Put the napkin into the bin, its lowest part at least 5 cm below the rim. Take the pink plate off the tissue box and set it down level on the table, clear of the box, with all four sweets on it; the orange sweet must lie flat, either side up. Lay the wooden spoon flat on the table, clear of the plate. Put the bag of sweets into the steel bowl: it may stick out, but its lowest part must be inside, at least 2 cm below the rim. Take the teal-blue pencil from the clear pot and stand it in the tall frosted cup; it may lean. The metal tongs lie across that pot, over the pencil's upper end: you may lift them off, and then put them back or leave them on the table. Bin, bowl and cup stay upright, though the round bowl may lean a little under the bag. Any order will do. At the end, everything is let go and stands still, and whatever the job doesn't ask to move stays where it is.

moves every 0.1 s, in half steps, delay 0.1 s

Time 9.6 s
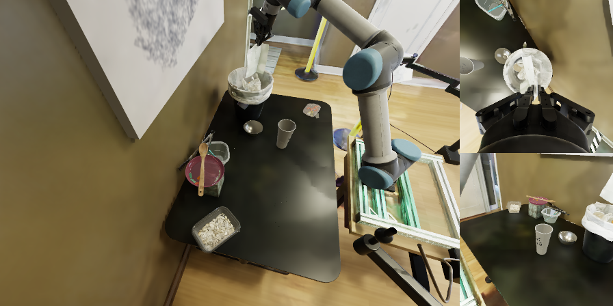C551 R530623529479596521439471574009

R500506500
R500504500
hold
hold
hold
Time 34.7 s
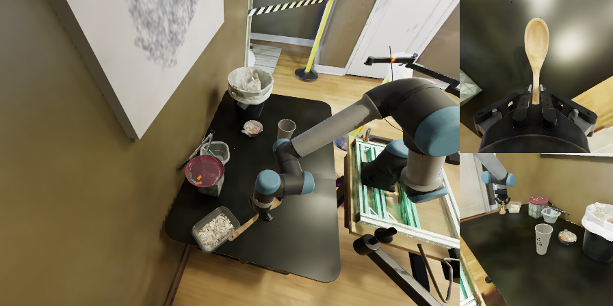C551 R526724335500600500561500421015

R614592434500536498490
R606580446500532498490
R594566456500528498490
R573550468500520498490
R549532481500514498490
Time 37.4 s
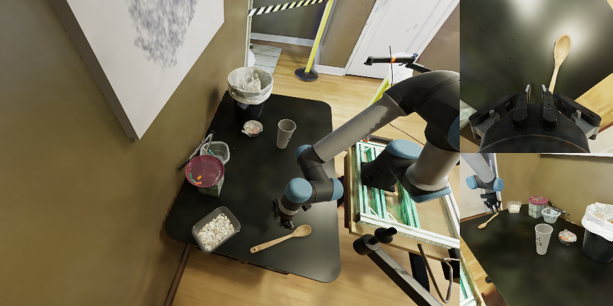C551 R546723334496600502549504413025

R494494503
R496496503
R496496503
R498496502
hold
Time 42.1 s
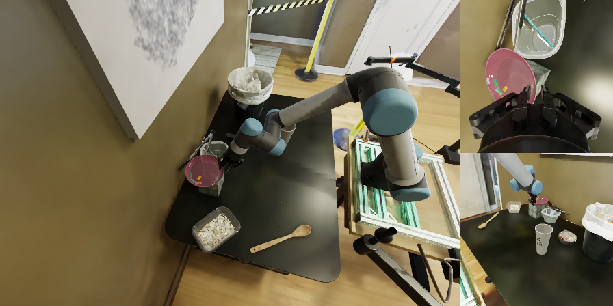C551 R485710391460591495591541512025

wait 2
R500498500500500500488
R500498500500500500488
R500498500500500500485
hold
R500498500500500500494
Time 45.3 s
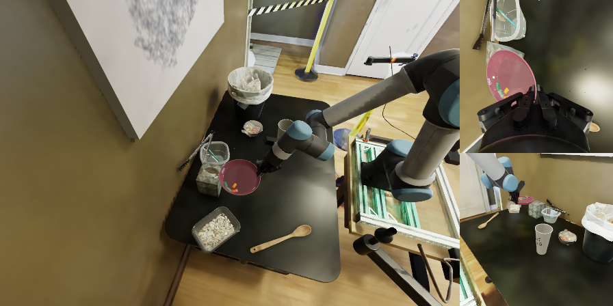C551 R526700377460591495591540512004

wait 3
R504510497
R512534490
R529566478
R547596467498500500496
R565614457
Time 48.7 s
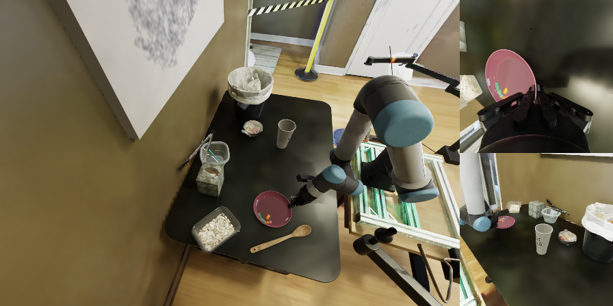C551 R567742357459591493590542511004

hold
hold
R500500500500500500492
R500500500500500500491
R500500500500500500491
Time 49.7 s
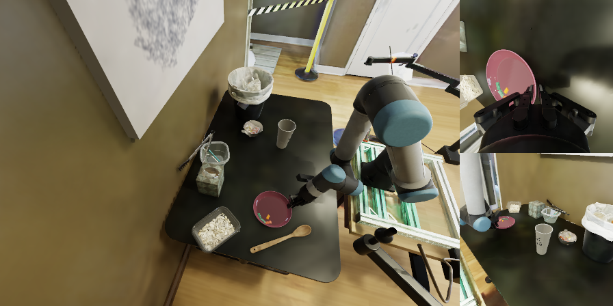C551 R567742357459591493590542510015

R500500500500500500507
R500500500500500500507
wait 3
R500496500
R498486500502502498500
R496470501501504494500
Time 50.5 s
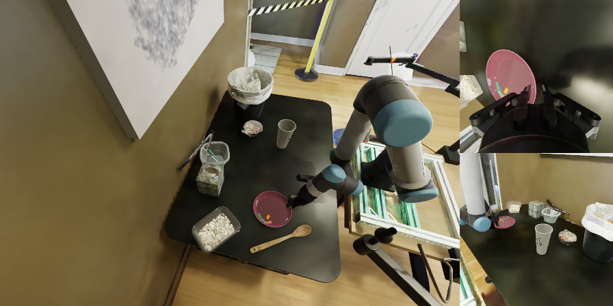C551 R567742357459591493590542510024

R496452503501506492500
R498438502498508490500
R505428503500510490500
R511422502500510488500
R516420501502508487500
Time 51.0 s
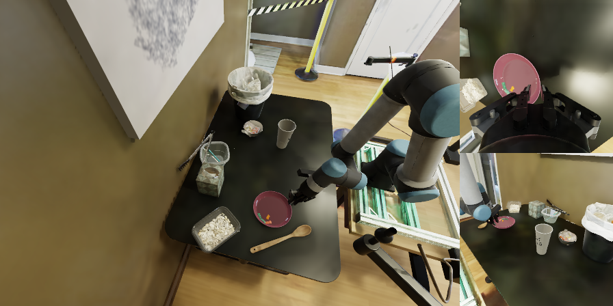C551 R568731358467594495594534505024

R522422500500508490500
R524430500501506492500
R522444500501506494500
R514464499
R504482499
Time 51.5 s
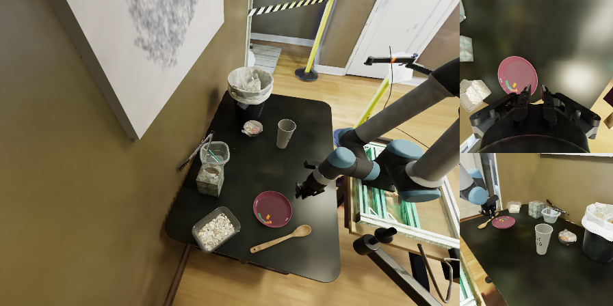C551 R574716358475597497597525499024

R498492500
R498496500
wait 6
R487498505
R451496519502502498500
R402492543501504494500
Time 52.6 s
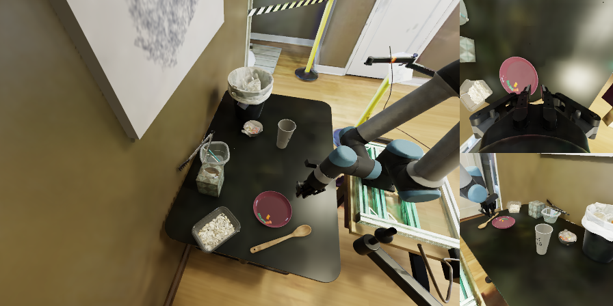C551 R572715358474597497597526499024

R360492569501506492500
R338492591500506490500
R332496604500506490500
R340500611500506490500
R361504607499506492500
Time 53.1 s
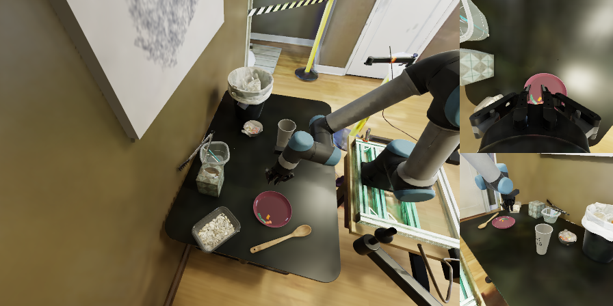C551 R539712376480598499598520495024

R395506591499504492500
R436506561499502494500
R473508527
R493508507
R500506502
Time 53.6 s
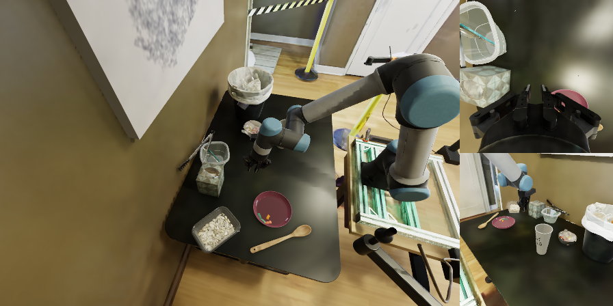C551 R521712391484599499599516493024

R500506502
R500506502
R500504502
hold
R494500503
R479498510
R455496521500502498500
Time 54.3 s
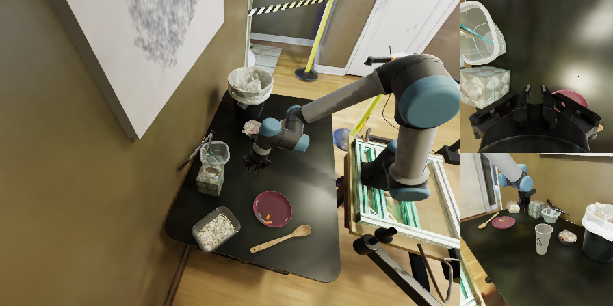C551 R520713392485599499599515493024

R433494531499504496500
R414494540499504494500
R401492549501504494500
R394492554501504494500
R389492559501506492500
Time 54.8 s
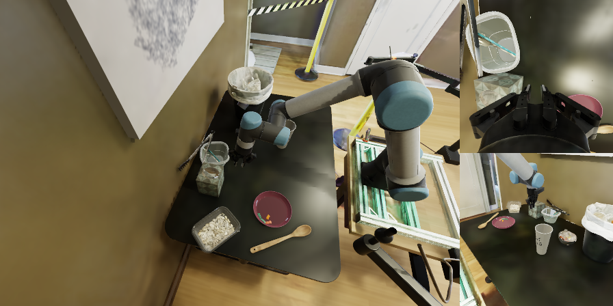C551 R502711400488599499599512491024

R392494563501506492500
R394496564501506492500
R402498563501504492500
R411500559501504492500
R423502555501504492500
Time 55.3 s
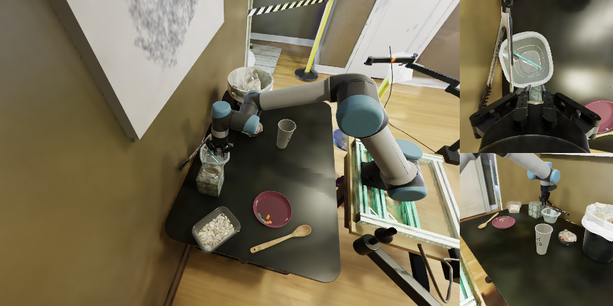C551 R478709414494600500599506487024

R436504551501506492500
R448504546499504494500
R459504540499504494500
R469504532
R480506522501502496500
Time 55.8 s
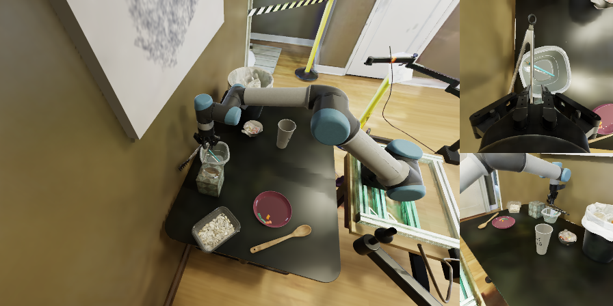C551 R464709425499600500599501484024

R490506514
R495504507
hold
hold
hold
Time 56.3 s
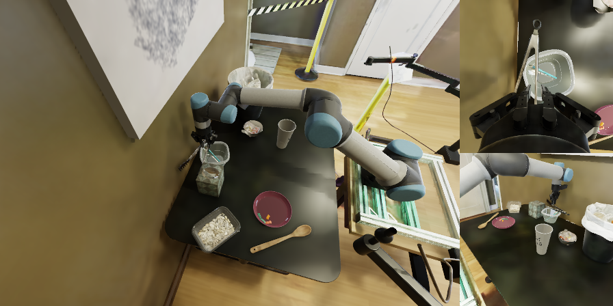C551 R462709427500600500599500483024

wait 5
R500524500
R500568502
R500584502500502500500
R500556502
R500518502
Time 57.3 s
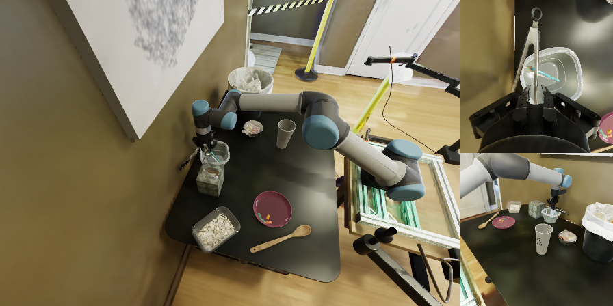C551 R462720427500600500598500483024

hold
hold
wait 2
R502500500500500500476
R502500500500500500476
R500500500500500500477
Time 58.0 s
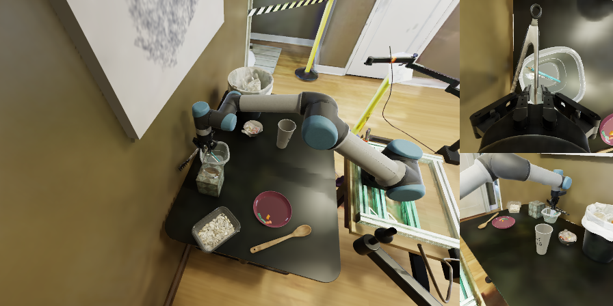C551 R462721427500600500598500482016

R498496500500500500491
R500496500500500500491
R500498500500500500491
hold
R498496500
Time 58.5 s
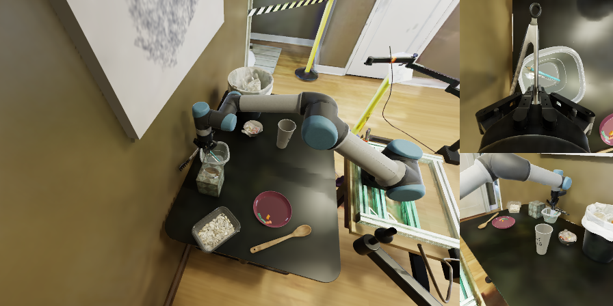C551 R462721427500600500598500482009

hold
hold
R498468500
R498410500
R500386500
R500420500
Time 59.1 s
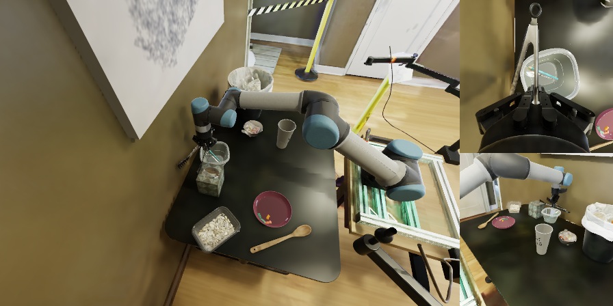C551 R462713427501600500598499482009

R500470500
R498492500
R498492500
R498492500
R500494500
R500494500
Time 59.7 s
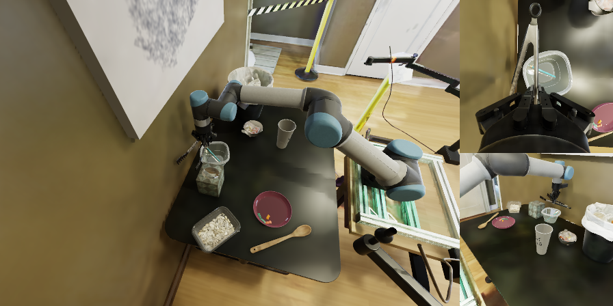C551 R462707427501600500598500482009

R500496500
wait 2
R502498500
R512496498
R526494497500498500491
R544494496500496500491
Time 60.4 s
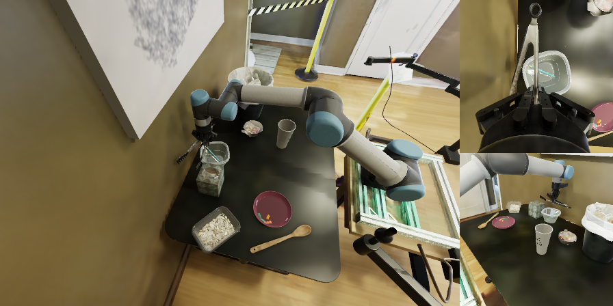C551 R463706427500600500598500482009

R560494493
R577494488500494500491
R592494483
R606496480500494500491
R616500476500494500491
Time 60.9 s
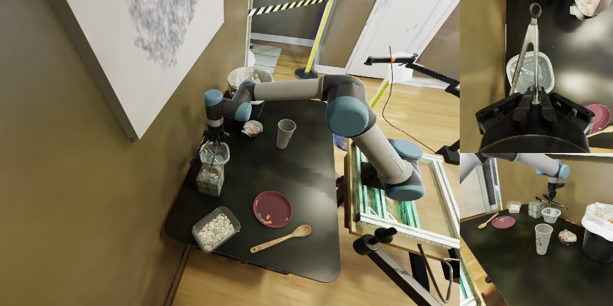C551 R479704425500600500599500486009

R623504471500494500491
R624508469500494500491
R622510467
R614510469500496500491
R598510472
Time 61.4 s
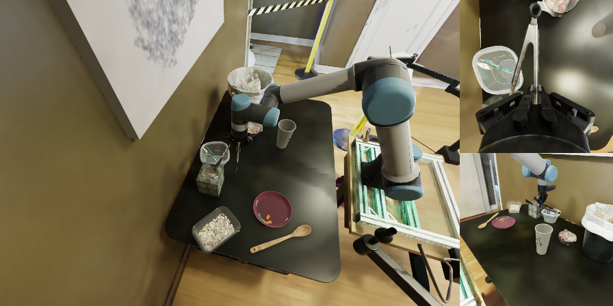C551 R507705418500600500600500490009

R577510478500496500491
R548508485
R521506494
R506504499
hold
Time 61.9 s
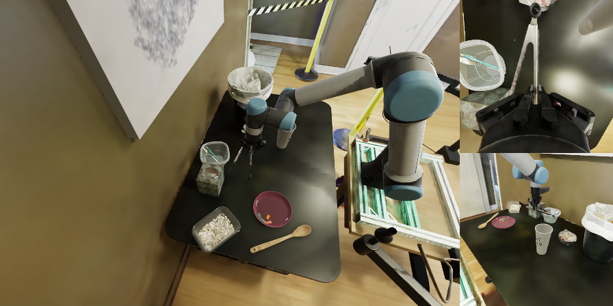C551 R520706414500600500600500492009

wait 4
R500524502
R497580505
R499646506
R507688505
R516680501
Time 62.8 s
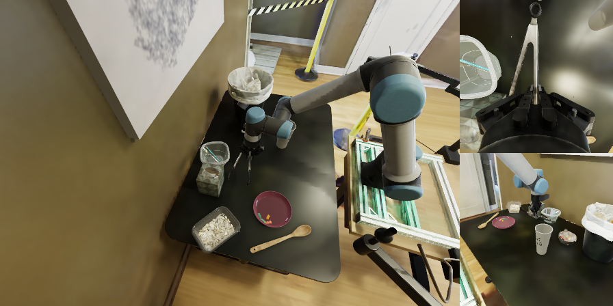C551 R520723415499600501600501492009

R518630499
R512564498
R506520499
R504506499
R504506499
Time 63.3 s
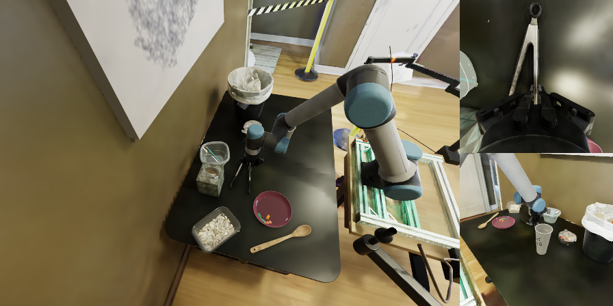C551 R522743415500600500600500492009

R502504500
hold
R500502500500500500514
R500502500500500500508
R500500500500500500508
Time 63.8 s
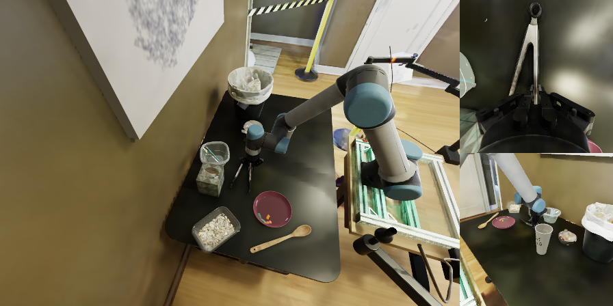C551 R522743415500600500600500492013

hold
hold
hold
hold
R498484500500506500500
R496448503500520500500
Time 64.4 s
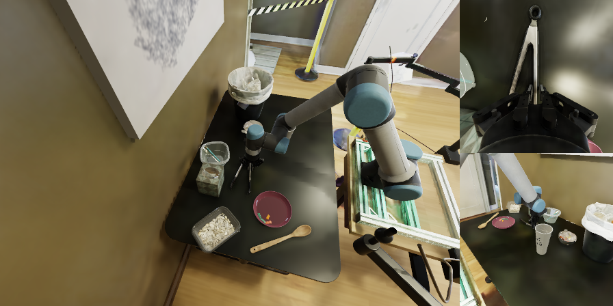C551 R522743415500600500600500492017

R494402503500538500500
R494370503500550502500
R496372501500550502500
R498404500500536502500
R498450500500516502500
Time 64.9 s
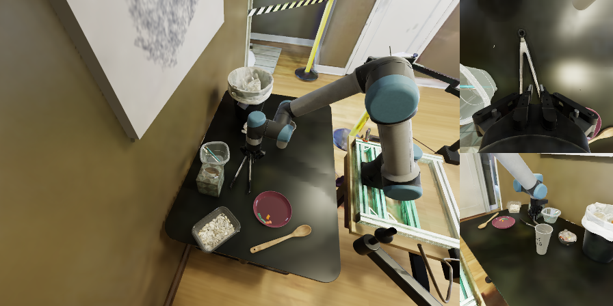C551 R522723415501600500593499462017

R496480501
R496492501
R496492501
R498492500
R498492500
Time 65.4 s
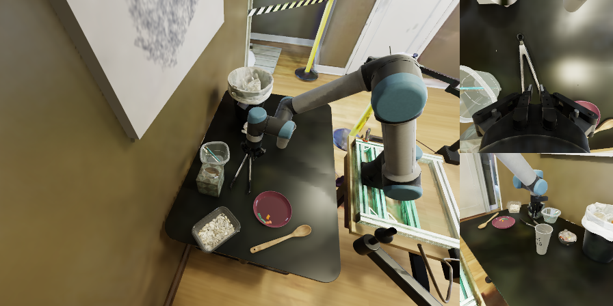C551 R522719415500600500591500458017

R498496500
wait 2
R496498501500502500500
R491498504500506500500
R479498508500514500500
R470500512500520500500
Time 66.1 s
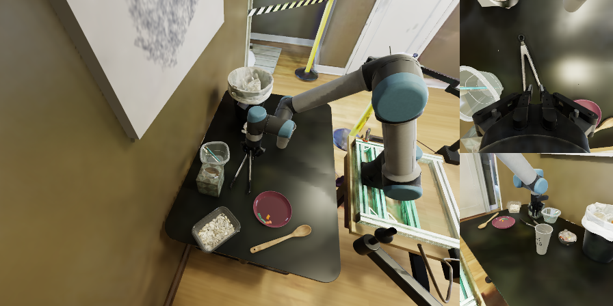C551 R521718416500600500590500456017

R460502516500526498500
R452502517500532498500
R445502520500538498500
R439504522500544500500
R435504524500546498500
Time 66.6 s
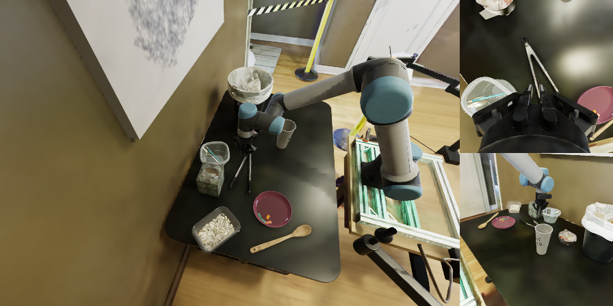C551 R510716420500600500576501435017

R431506525500550498500
R429504525500552498500
R427506524500556498500
R427506524500558498500
R429510523500558498500
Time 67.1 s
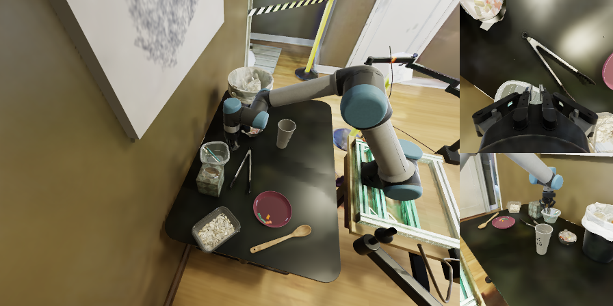C551 R495715426500600500547501412017

R433510523500558500500
R435510520500558498500
R439510520500560498500
R442512517500558498500
R448514516500556500500
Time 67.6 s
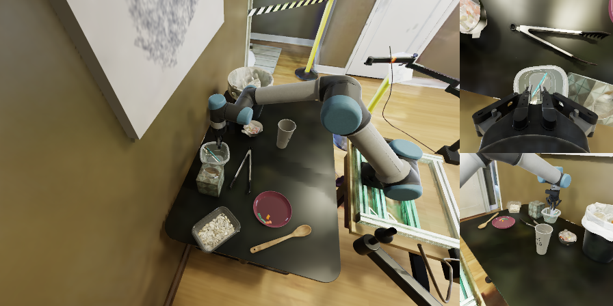C551 R478715433500600500497500400017

R452514513500552498500
R457514510498548498500
R461516509498544498500
R467516506500542498500
R473516507500538498500
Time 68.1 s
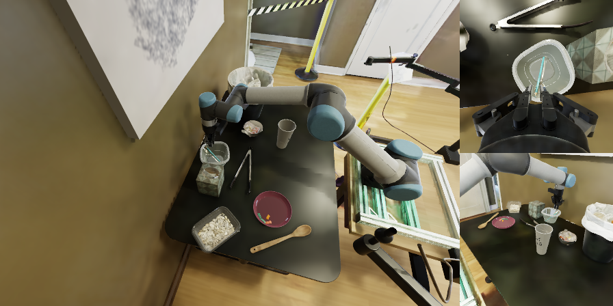C551 R468715437499600500458500409017

R478514504500532498500
R484514503500524498500
R488514502500518498500
R494514499500510498500
R497512496
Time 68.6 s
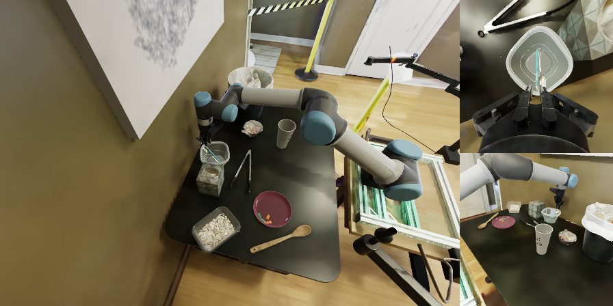C551 R463716438500600500439500421017

R501512496
R501512496
R501512496
R501512496
R501508496
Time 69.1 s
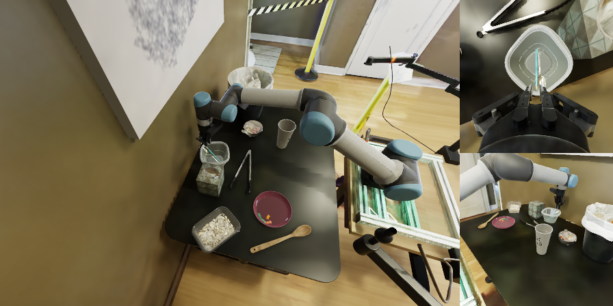C551 R463717438500600500438500421017

R502506498
R500504498
hold
hold
hold
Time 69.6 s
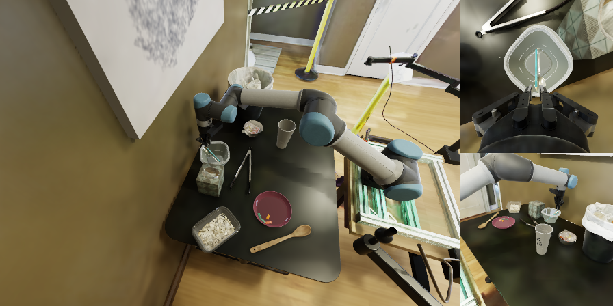C551 R463717438500600500438500421017

hold
R500520500
R500558502
R500574502
R500550502
R500516502
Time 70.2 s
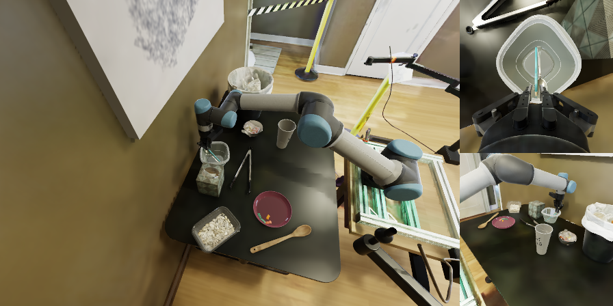C551 R463726438500600500438500421017

hold
hold
hold
R500502502500500500483
R500502500500500500483
R500500500500500500484
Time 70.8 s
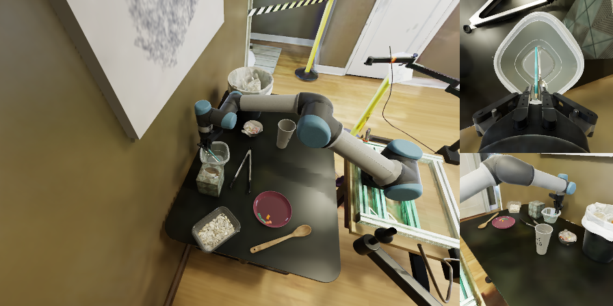C551 R463727438500600500438500421012

R500500500500500500493
R500502500500500500493
R500500500500500500493
R502480500503502504493
R503432495512506508493
R510370490521512516493
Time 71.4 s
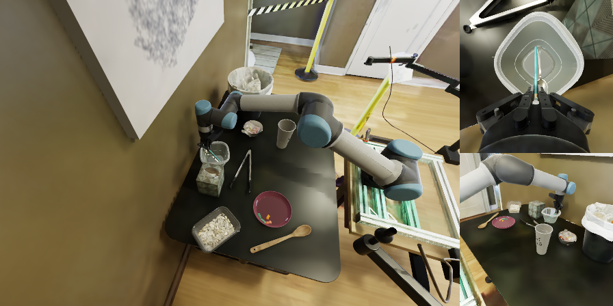C551 R463726438499600501438500422007

R517328483527518524493
R525328481525518526493
R521372484518514519493
R510432490510506510493
R501472494
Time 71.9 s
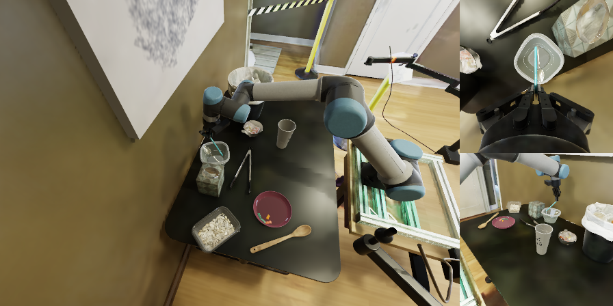C551 R467697435487597518429504430007

R499486496
R500486498
R500486498
R498486498
R498488498
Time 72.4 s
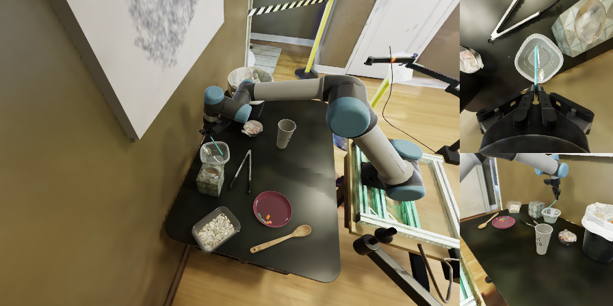C551 R468695435486597519429504430007

R500494498
R500496500
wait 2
R503496504
R513486516500500502493
R531474535501502506493
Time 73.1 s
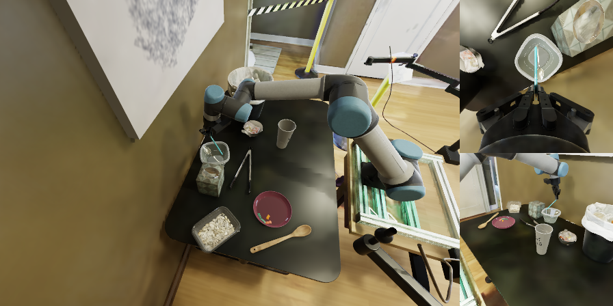C551 R468694435485597520429503430007

R553460555503504507493
R572450568506506509493
R592442577508508511493
R608438580508508513493
R627436580511510514493
